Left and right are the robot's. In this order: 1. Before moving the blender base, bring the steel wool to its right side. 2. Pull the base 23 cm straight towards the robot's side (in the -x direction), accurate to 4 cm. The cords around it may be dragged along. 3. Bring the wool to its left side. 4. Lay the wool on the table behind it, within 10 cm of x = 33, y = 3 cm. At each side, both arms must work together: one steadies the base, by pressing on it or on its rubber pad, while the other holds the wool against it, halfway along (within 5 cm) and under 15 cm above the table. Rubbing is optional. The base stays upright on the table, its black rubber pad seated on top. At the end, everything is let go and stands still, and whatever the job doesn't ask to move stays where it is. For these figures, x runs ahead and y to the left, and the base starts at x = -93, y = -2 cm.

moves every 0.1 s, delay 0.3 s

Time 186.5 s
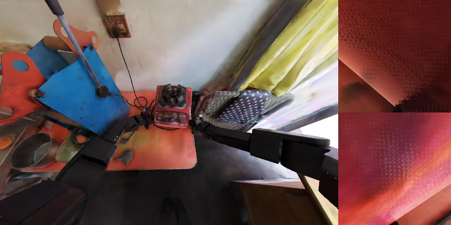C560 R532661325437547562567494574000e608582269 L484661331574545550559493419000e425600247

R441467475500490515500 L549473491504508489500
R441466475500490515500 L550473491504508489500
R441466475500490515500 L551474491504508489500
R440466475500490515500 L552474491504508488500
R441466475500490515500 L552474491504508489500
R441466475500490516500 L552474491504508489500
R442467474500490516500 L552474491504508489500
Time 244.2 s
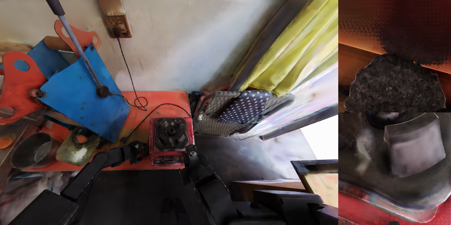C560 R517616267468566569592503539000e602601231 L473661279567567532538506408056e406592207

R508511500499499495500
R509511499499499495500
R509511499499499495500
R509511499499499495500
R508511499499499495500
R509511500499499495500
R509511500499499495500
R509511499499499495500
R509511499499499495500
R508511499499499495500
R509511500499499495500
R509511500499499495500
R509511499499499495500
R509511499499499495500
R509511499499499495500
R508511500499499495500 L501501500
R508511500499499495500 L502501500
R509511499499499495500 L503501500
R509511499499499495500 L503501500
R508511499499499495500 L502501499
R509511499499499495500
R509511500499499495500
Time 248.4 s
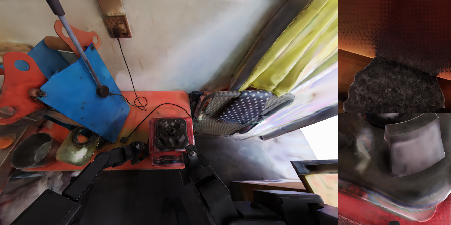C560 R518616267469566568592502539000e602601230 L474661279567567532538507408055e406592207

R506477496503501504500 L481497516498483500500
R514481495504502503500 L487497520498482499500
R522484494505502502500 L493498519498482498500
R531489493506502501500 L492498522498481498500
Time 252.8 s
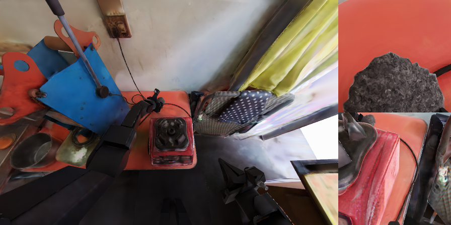C560 R546599259474544586596500530000e628581213 L488657359541567563584499446055e443602259

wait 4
R500503500e499504500 Le499503499
R500506500e499507500 Le499507498
R500509499e499510499 Le499510497
R500511500e499512499 Le499513497
R500514500e499514500 Le498515496
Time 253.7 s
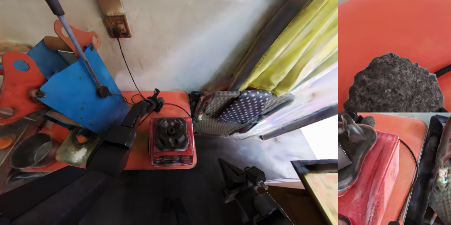C560 R546599259474544586596500529000e628581213 L487658358540567562584500446055e443602259

R500514500e499514500 L499503499e498515495
R500514500e499514500 L498503499e498515495
R500514499e499514500 L498504498e498515494
R500514499e499514500 L498506496e498516494
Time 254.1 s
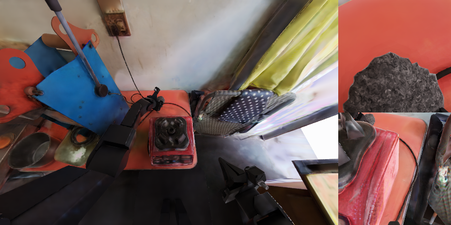C560 R546598260474544586596500529000e628581213 L488654359540568562584500446055e443602259

R500514499e499514499 L499506496e499515495
R499514499e499514500 L500504499e500515497
R500514499e499514500 L500502500e500514498
R500514500e499514500 L500502500e500514498
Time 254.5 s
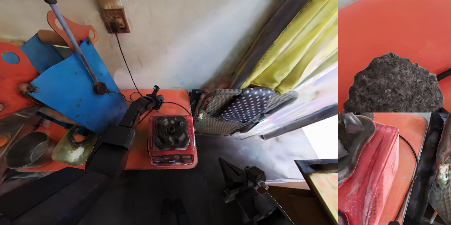C560 R546598260474544586596500529000e628581213 L487651359540567563584500446055e443602258

R499514499e499514499 L500503499e500514498
R500514499e499514500 L500504500e500514498
R500514500e499514500 L500504499e500514498
R499514499e499514500 L500503500e500514498
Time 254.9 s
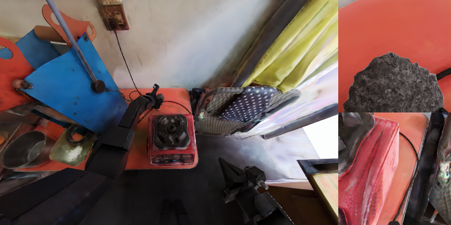C560 R546598260474544586596500529000e628581213 L487648359540567563584500446055e443602257

R500514500e499514500 L500503500e500514499
R500514499e499514500 L500503500e500514499
R500513500e499514500 L500503500e500514499
R499514499e499514499 L500503500e500514499
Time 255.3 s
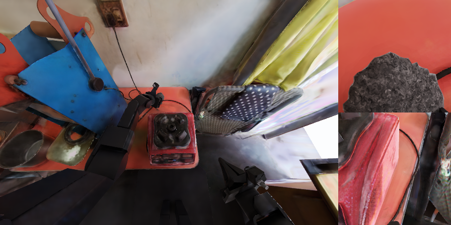C560 R546598260474544586596500529000e628581213 L487645359540567563584500446055e443603256

R500514500e499514500 L500503499e500514499
R500514500e499514500 L500503500e500514499
R500513500e499514500 L500503500e500514499
R500514500e499514500 L500503500e500513500
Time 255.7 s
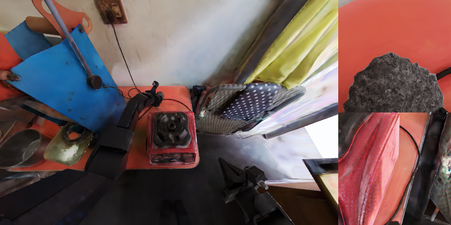C560 R546598259474544586596500529000e628581213 L487642359540567563584500446054e443603256

R500514500e499514500 L500503500e500514500
R500514500e499514500 L500503500e501514500
R500514499e499514500 L500503500e501514499
R500514500e499514500 L501503500e501514500
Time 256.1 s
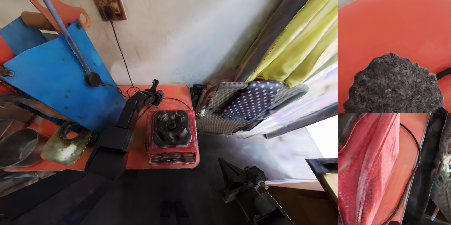C560 R546598260474544586596500529000e628581213 L487639359540567563584500446054e442603256

R499512499e499512500 L501503500e501511500
R500510499e499510500 L501503500e501509500
R500509498e499508499 L501503499e501508500
R500507499e499508499 L502501500e501507500
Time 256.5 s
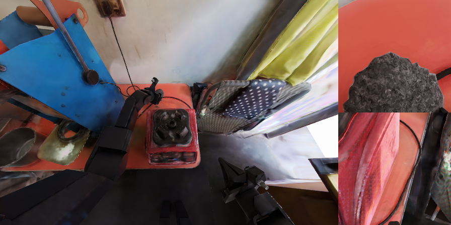C560 R546598260473544586596500529000e628581213 L487636359540567563584500446054e442603256

R500508499e499507499 Le501507500
R500506500e499507500 L502499500e501506501
R500507499e499507500 Le501506500
R500506498e499507499 L502498500e501506501
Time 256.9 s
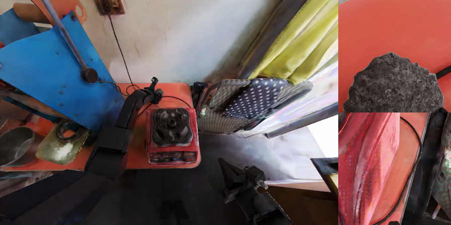C560 R546598260473544586596500529000e628581213 L487636359540567563584500446054e442603255

R499506499e499507499 L502499500e501506501
R499507499e499507500 Le501506501
R500507499e499507499 Le500506501
R500506499e499507499 Le501506501
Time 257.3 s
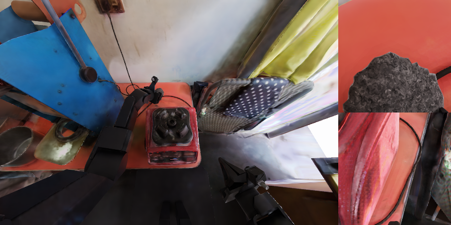C560 R546598260474543586596500529000e628581213 L487634359540567563584500446054e442603255

R500507499e499507499 Le501506501
R500507499e499507500 Le500506501
R500506500e499507500 Le500506501
R500507499e499507499 Le500506501
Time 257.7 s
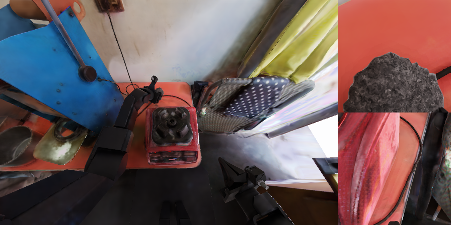C560 R546598260474544586596500529000e628581213 L487634359540567563584500446054e442603255

R500507498e499507499 Le500506501
R500506500e499507500 Le500506501
R500506499e499506500 Le500505501
R500504498e499505499 Le500504501
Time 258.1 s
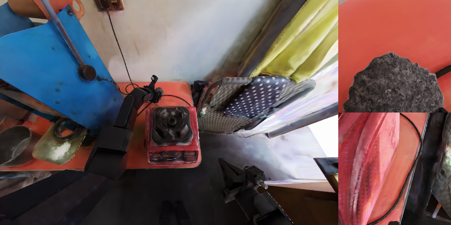C560 R546598260473544586596500529000e628581213 L487632359540567562584500446054e442603255

R500504498e499505499 Le500503501
R500504498e499505499 Le500503501
R499503499e499504499 Le500503501
R499503499
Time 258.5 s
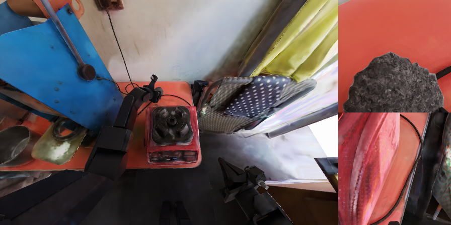C560 R546598260473544586596500529000e628581213 L487632359540567563584500446054e442603255

R500502499
hold
hold
hold
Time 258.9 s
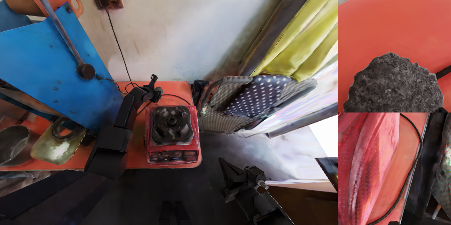C560 R546598260474544586596500529000e628581213 L487631359540567563584500446054e443602257

L504500505500501500500
L507500510500502500500
L513501519500503500500
L519500528500504500500
L523501530499505500500
L521504527498505501500
L512506516498503501500
L509507513
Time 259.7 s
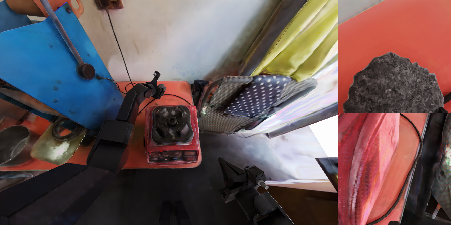C560 R546598260474544586596500529000e628581213 L491630366543566562582500443054e444600262

L510508513499502501500
L512506515499503501500
L510502513
L506506508
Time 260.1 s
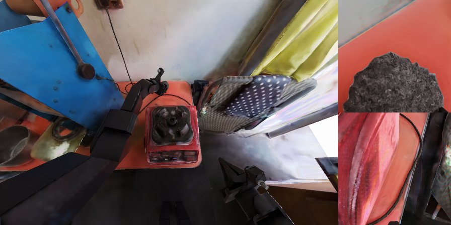C560 R546598260474544586596500529000e628581213 L496632372546566560580499440054e446595271

L505509505
L505509505
L504504505
L504504505
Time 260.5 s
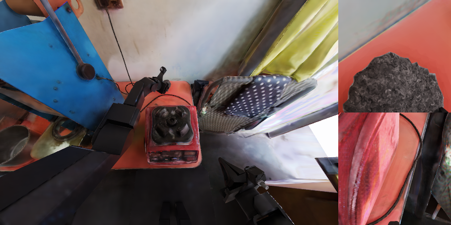C560 R546598260474544586596500529000e628581213 L499633376547566559579499438054e448592276

L504505505
L504506505
L504504504
L503503503
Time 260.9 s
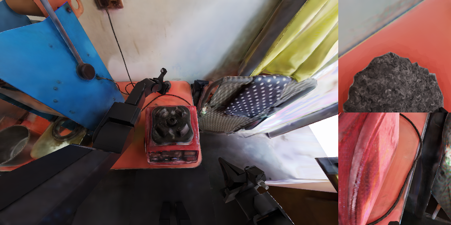C560 R546598260474544586596500529000e628581213 L499636376547566559579499438054e448591277

L502502502
L502502502
L502502501
L502502502
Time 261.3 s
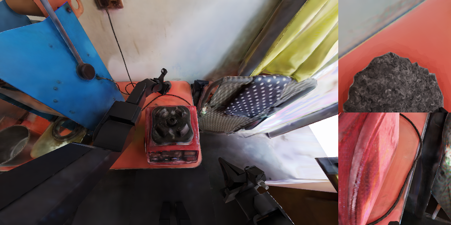C560 R546598260474544586596500529000e628581213 L500636377547566559579499438054e449590278

L502501501
L501501500
hold
hold
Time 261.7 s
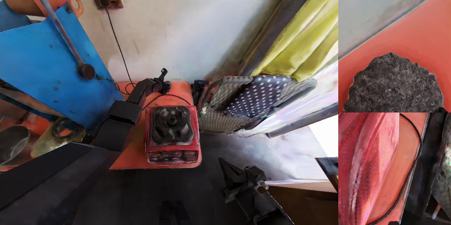C560 R546598260474544586596500529000e628581213 L500637378547567558579499438054e449590279

hold
L500501500500501500531
L500501500500501500531
L499501501500500500519
L499499502
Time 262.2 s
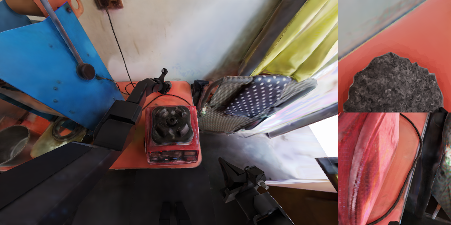C560 R546598260474544586596500529000e628581213 L500637378547567558578499438060e449590279

L500499502
hold
hold
hold
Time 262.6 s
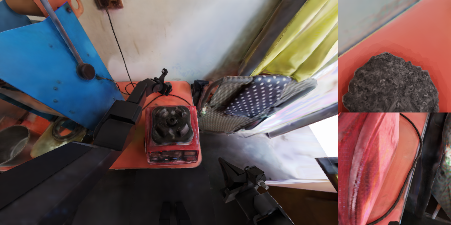C560 R546598260474544586596500529000e628581213 L500637377547567558578499438084e449590279

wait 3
L499494499
L498488498
L498475498
L497467497
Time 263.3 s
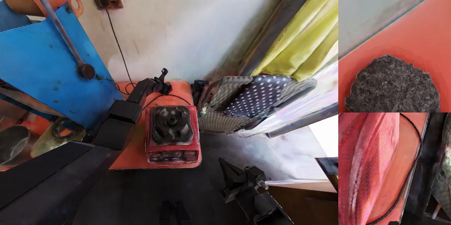C560 R546598260474544586596500529000e628581213 L500637377546568557578499438084e449590279

L493464489504496497500
L487463482506493496500
L484460476507493495500
L481457475508492496500
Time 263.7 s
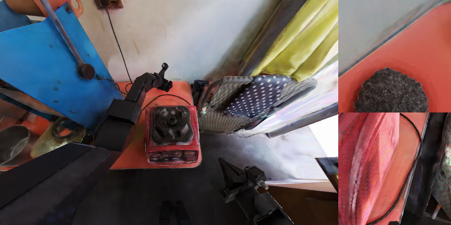C560 R546598260474544586596500529000e628581213 L500627377546568557578499438084e449591277

L479452477509491496500
L480452476509492495500
L488470484506495497500e493509482
L495488492503498499500e494504491
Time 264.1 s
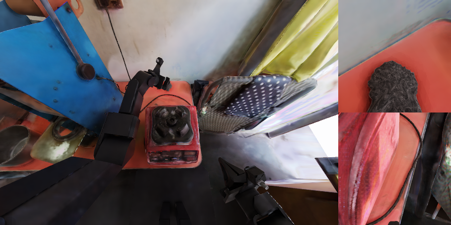C560 R546598260474544586596500529000e628581213 L495612369542562566585499447084e449599266

L498501495
L498504496
L498504496
L498504496
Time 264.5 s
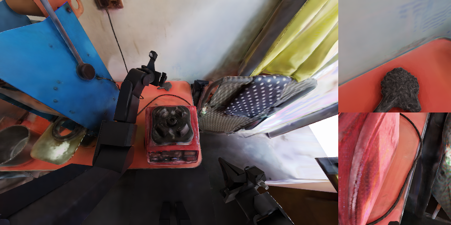C560 R546598260474544586596500529000e628581213 L491602365540556573588499452084e448602261

L498504496
L498503497
hold
hold
hold
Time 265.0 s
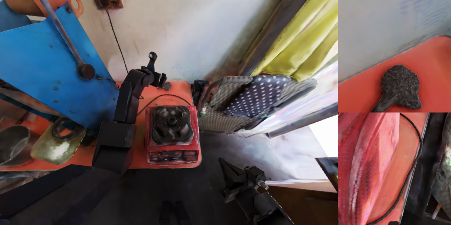C560 R546598260474544586596500529000e628581213 L491603365540556572588499452084e448602260

hold
hold
hold
hold
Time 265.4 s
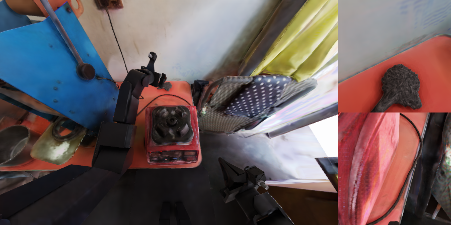C560 R546598260474544586596500529000e628581213 L490603364540556573588500452084e447602260

hold
hold
hold
hold
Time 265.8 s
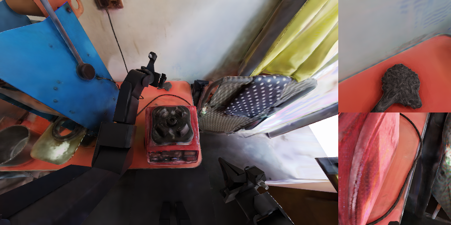C560 R546598260474544586596500529000e628581213 L490603364540556573588500452084e447602260

hold
hold
hold
hold
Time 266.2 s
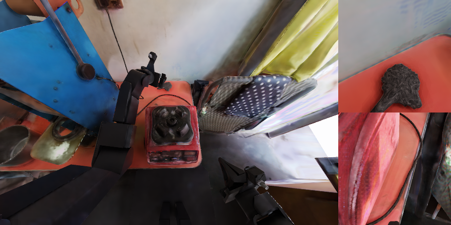C560 R546598260474544586596500529000e628581213 L490603364540556572588500452084e447602260

done
